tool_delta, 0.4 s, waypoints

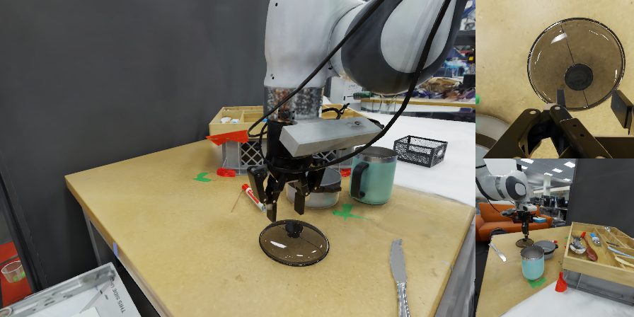R 77 246 401, -2 100 3, -93 -1 -37, 52. Camera 304, -1 34 94, 100 4 0

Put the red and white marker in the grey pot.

R346491466501481499494
